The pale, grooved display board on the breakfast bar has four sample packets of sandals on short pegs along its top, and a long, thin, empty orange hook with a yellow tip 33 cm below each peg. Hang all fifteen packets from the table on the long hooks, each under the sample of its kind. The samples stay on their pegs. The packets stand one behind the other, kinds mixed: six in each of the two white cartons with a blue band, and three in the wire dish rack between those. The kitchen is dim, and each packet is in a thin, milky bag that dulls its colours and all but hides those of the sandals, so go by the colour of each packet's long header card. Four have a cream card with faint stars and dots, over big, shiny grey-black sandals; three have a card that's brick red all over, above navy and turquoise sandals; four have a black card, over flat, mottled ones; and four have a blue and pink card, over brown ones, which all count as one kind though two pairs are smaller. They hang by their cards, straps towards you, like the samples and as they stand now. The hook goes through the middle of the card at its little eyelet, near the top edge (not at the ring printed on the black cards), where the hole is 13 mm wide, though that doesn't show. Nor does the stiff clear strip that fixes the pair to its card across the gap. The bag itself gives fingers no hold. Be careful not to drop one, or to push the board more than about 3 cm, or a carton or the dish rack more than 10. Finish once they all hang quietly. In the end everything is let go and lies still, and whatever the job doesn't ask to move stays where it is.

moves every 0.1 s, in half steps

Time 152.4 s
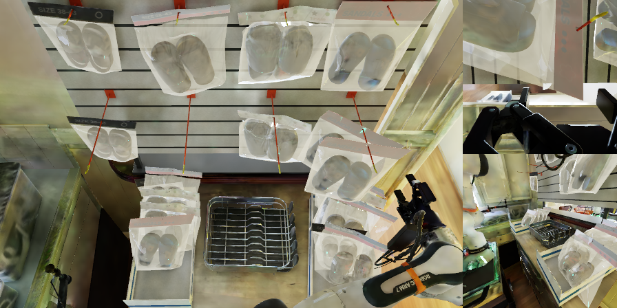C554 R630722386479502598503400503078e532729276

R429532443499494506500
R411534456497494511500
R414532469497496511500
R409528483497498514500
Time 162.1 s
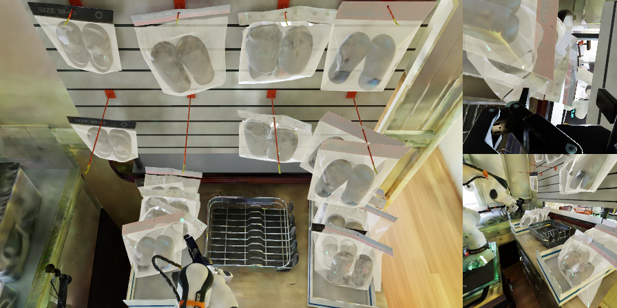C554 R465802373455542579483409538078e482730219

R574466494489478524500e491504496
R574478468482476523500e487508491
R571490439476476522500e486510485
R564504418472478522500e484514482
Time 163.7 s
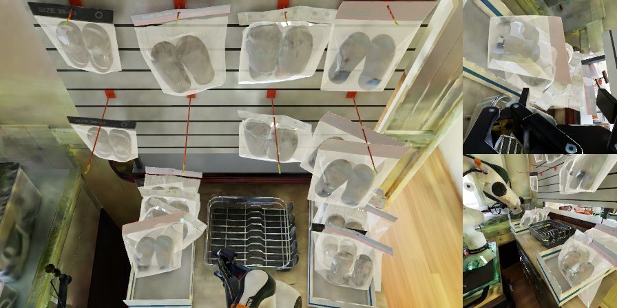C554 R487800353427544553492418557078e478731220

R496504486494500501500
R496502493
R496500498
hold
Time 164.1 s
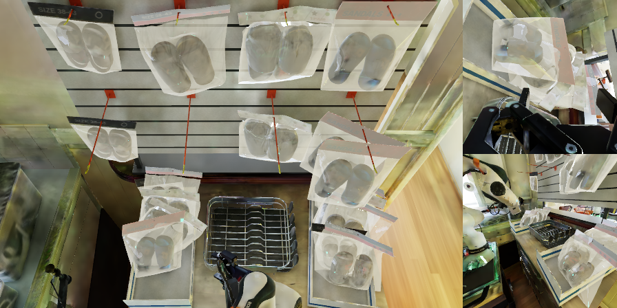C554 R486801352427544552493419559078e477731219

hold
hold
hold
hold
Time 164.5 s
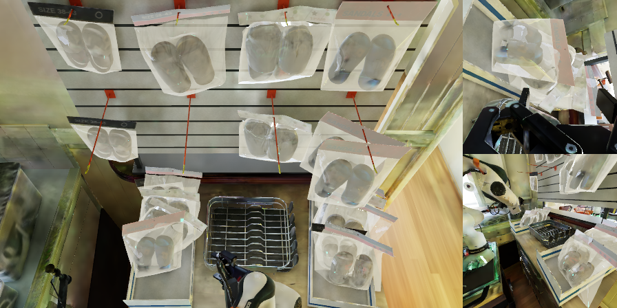C554 R486800351427544552493419559078e477731219

hold
R502504511499502498500e503496505
R501508528497504492500e508490514
R497514556496510486500e517482527
R490520589493514478500e526472545
R473522619492518476500e533462564
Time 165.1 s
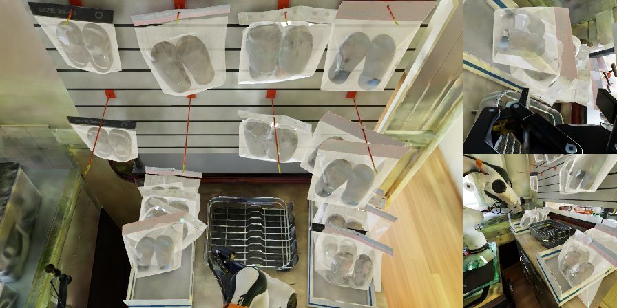C554 R486803357433551554489421561078e479730220

R451522637494518475500e539456584
R429522643495518477500e540454598
R409522637497518480500e540456605
R391520624499518484500e536462607
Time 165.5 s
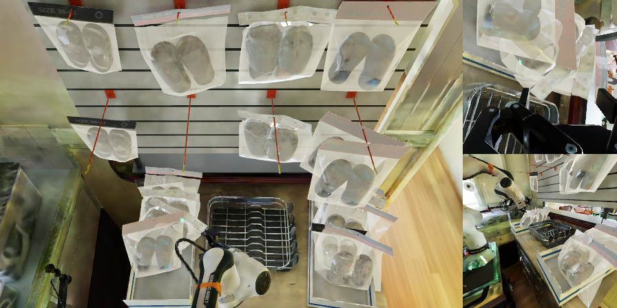C554 R476805374446560559484424563078e483726229

R383520606501516490500e530468604
R385518584500514493500e524474596
R401516564501512497500e517480584
R430514546500510500500e514486567
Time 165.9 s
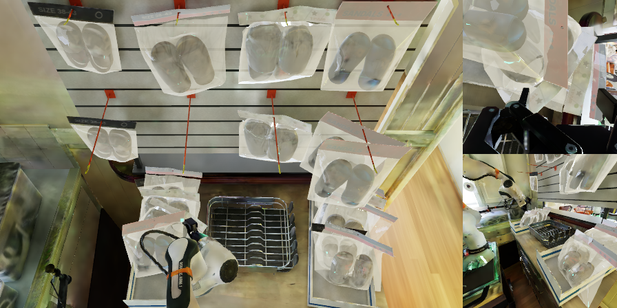C554 R459806384453563562483425563078e486723238

R462512533499508503500e509490549
R484510524499506503500
R494508518
R497508514
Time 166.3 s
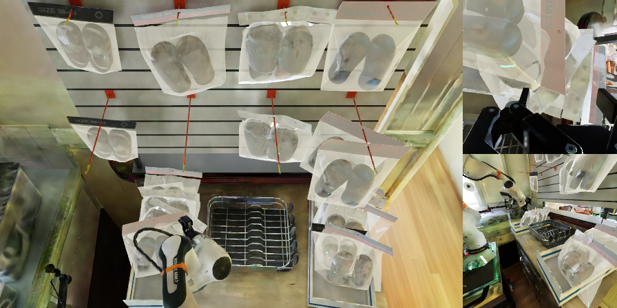C554 R456807386454563562484425564078e487722242

R496506512
R496506512
R496506509
R497506507
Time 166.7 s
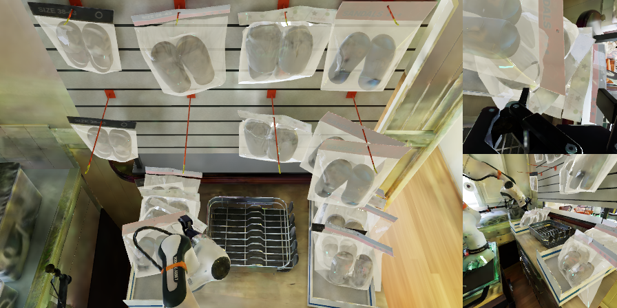C554 R456807387454563563486425565078e487722243

R500504504
hold
R504500502
R503498501
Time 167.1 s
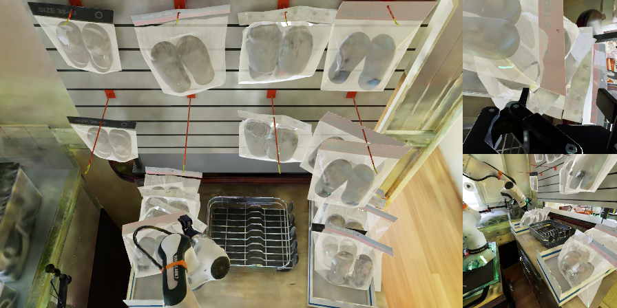C554 R456807388454562563486425564078e487722244

hold
hold
hold
R501512509505494504500
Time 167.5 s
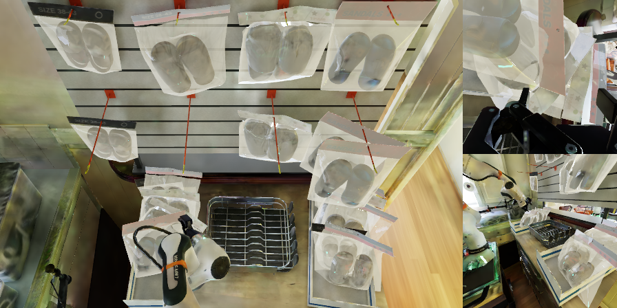C554 R456807388454562564486424564078e487721245

R500524519510488508500
R499546536517480513500
R499562550522472520500
R496568561523472521500
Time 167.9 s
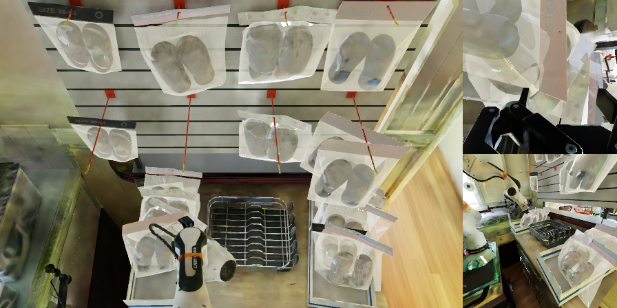C554 R455813391445554564484418555078e490721252

R495568567523472521500
R480558567517480515500
R465548562511486510500
R452536556504492507500
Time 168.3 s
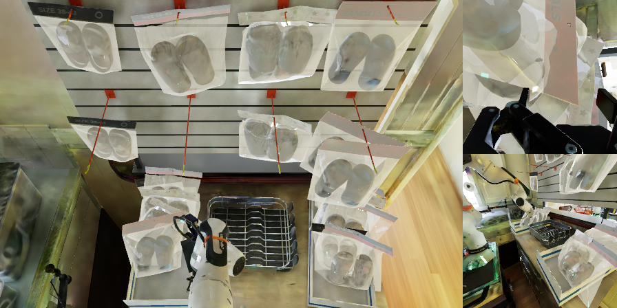C554 R454822400436544563485413547078e497722269

R447528547503494505500
R454522536
R463522528
R470522524
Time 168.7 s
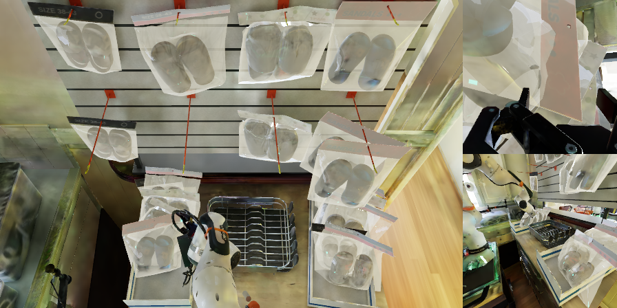C554 R448825405434542563487412545078e500724278

R474520519
R476520515
R480518510
R482518509
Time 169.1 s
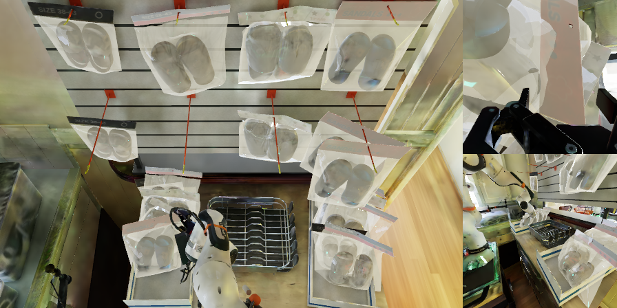C554 R446826408434541563487411545078e501725282

R482516509
R480516510
R478518507
R480516503
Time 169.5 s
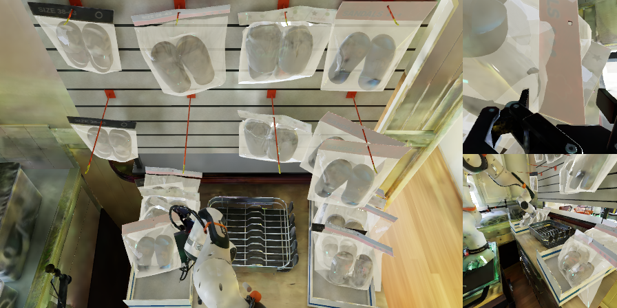C554 R445827410435541563487411545078e501726284

R481516500
R482516497
R482516494
R482514494
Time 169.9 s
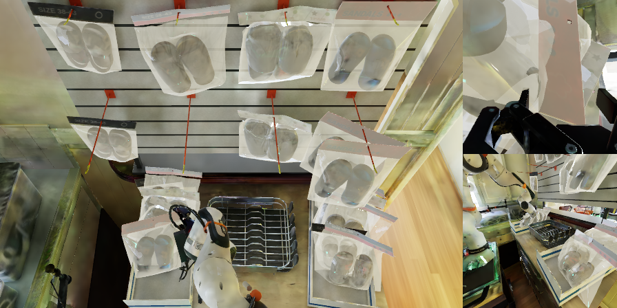C554 R445827410435541563487411544078e502726285

R482514494
R484514493
R486514492
R489514493
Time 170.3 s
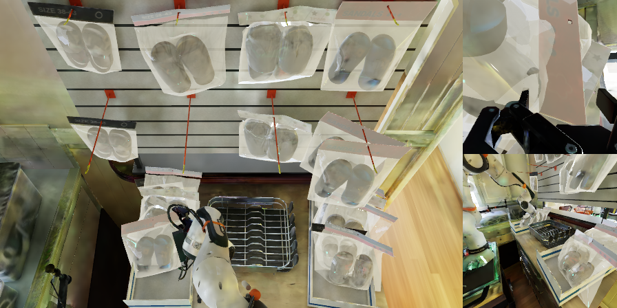C554 R445827411435542563486412545078e501726285

R490514492
R490514492
R490514492
R490514492
R490514492
R490514492
R490514492
R490514492
R485516495
R483518499
R481520500
R482520497
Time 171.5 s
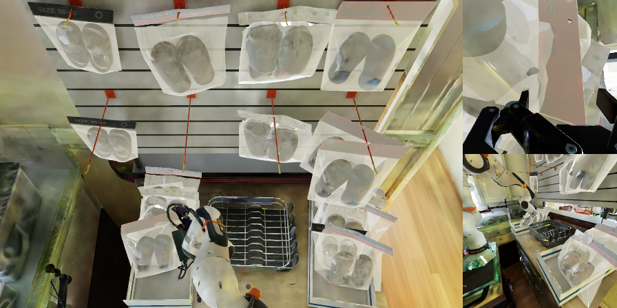C554 R444827411435542564486412545078e501727285

R483518496
R482518494
R482518494
R484518493
R484518493
R484518493
R484518493
R484518493
R484518493
R484518493
R484518493
R484518493
R484518493497496502460
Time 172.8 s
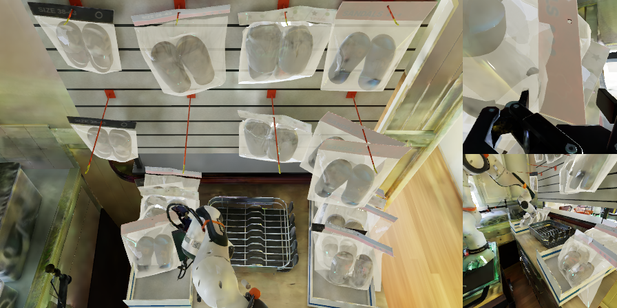C554 R444827411436543564486412545077e501727286

R484518493497496502460
R482518494497496502460
R480514494498496504460
R478508495499496503460
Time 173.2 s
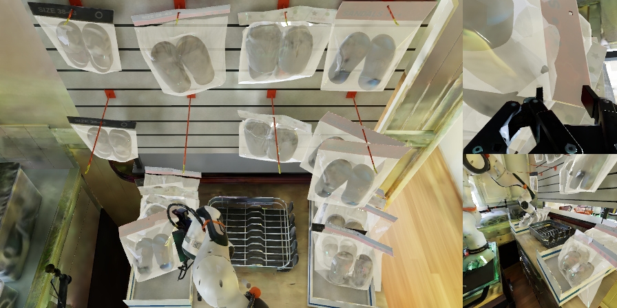C554 R445829411436544563486412546043e502727286

R479506497499496503460
R482502497499496503462
R486498500501496502471
R492494503501498502480
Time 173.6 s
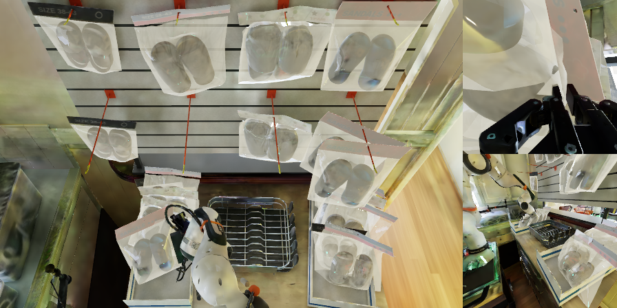C554 R442831410435544561485413547007e501727287

R500490507502500503489
R506484510
R510486508
R509492504
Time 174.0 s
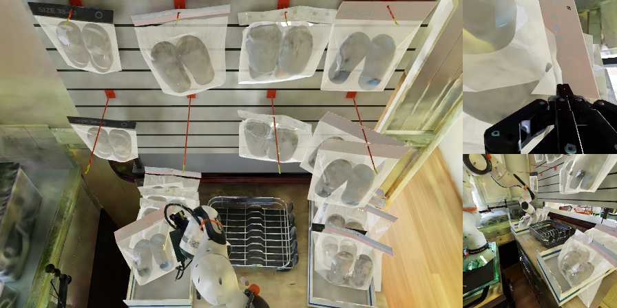C554 R441829411434543562486412546000e501728288

R510500496
R507502493
R504504491
R504504491
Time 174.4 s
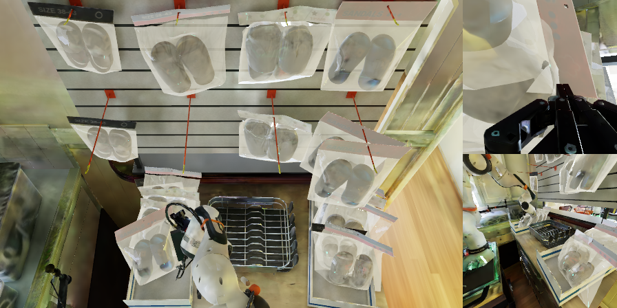C554 R442829412434542562487412546000e502728288

R504504491
R502502492
R501498494
R500496496
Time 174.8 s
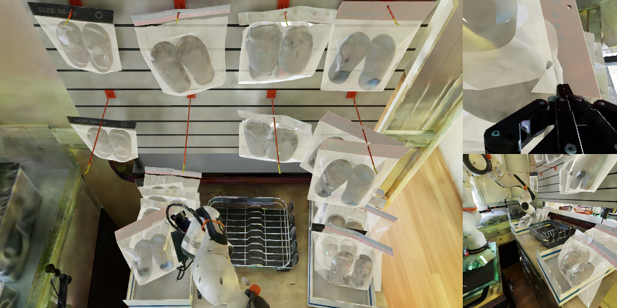C554 R442830411434543562487412546000e502728288

R501494497
R501494497
R501496497
R499496498
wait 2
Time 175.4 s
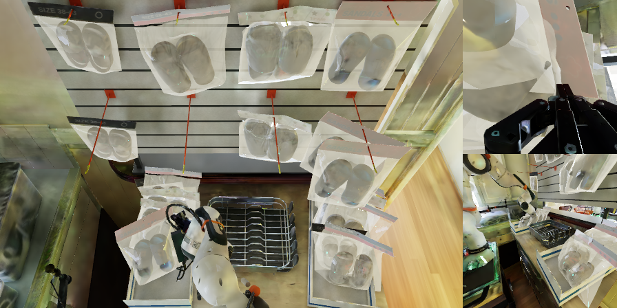C554 R442829411434543562486412546000e502727287

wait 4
R506498494
R511494488
R522484479
R530476469
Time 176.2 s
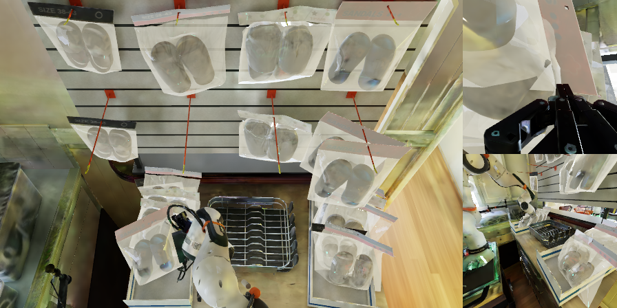C554 R444828410435542563488412546000e501726285

R542456457501498497540
R549440446501496497540
R550428440501494494540
R548422437502492492540
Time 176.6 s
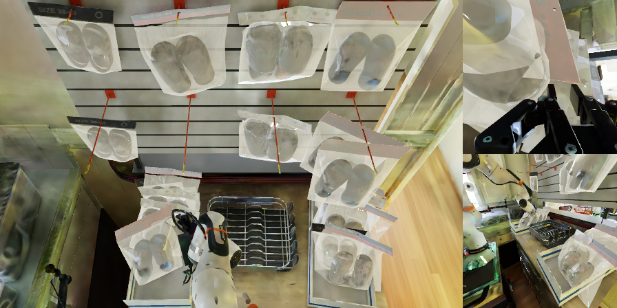C554 R451821404434542563487412546025e499723275

R525438449502484485540
R503456463503478479540
R475482483506468472539
R458500500507464470530
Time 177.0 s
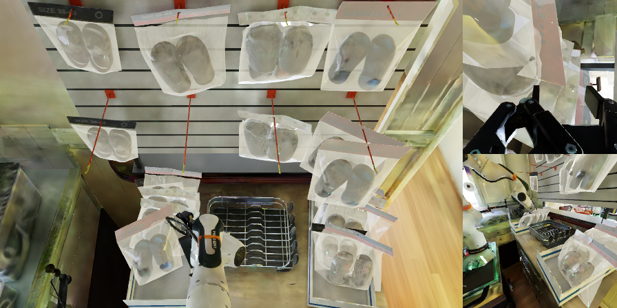C554 R452814399433548557473413541059e495721265

R445512513508460467521
R436514526509458466513
R435516536511458465500
R437518542511460465500
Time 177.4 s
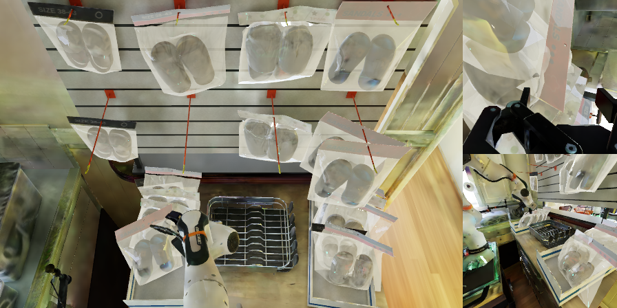C554 R443815397431557544451418529076e496721268

R438520544513460464500
R438520544514462465500
R438518541517462466500
R437516539517462466500
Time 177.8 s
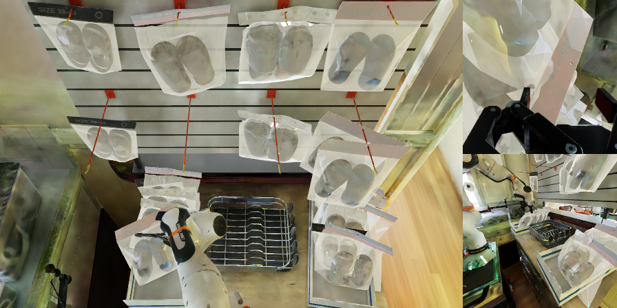C554 R435818399434568533432428512076e497723275

R438514536518462465500
R437512535518462465500
R439508534519462467500
R439504531519462467500
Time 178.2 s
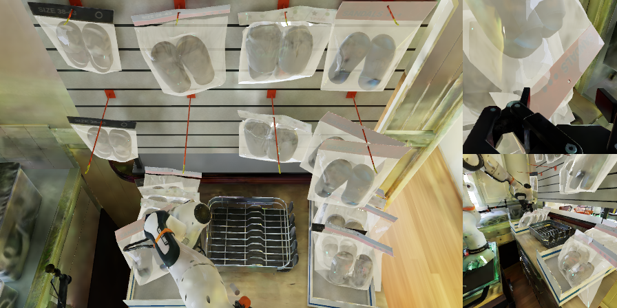C554 R427820398442578525419442492076e497724279

R443500529519462467500
R444498528519462467500
R447494524518462468500
R448490518517462466500
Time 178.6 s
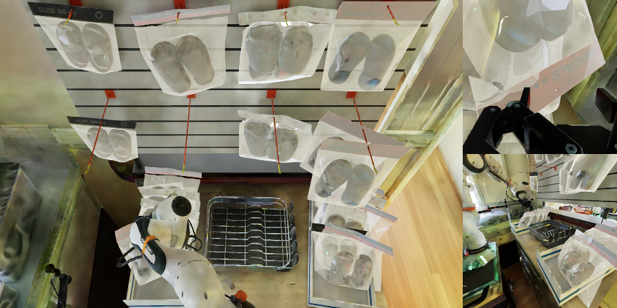C554 R420819398453585521413459472076e496725282

R452486514515462464500
R453482511515462464500
R456476509515462464500
R457474506514462463500
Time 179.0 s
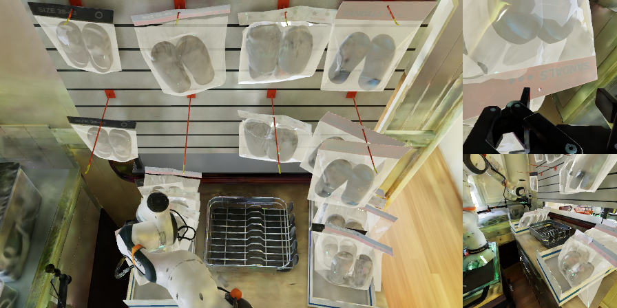C554 R414817395466592520414478453076e493726283

R461466506514464463500
R463460504515466460500
R468450501517468459500
R469444500517468459500
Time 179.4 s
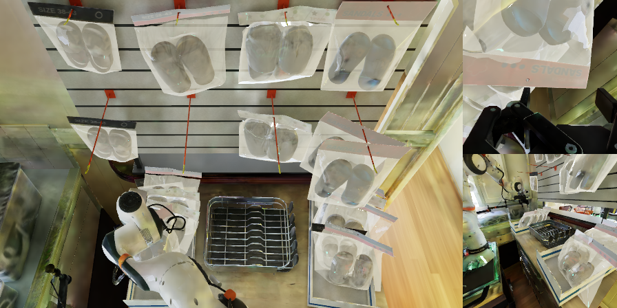C554 R409810392482596522421500438076e491726282

R475432497518470458500
R481422496518472458500
R487410491520474457500
R490402487521476454500
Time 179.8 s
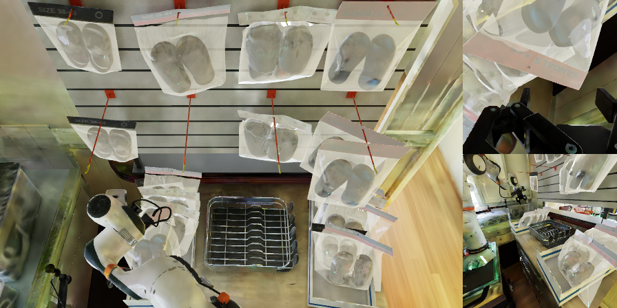C554 R407800388500596529433521429076e488726280

R492396484522478453500
R491392482524478455500
R488392481524478455500
R489392483524476455500
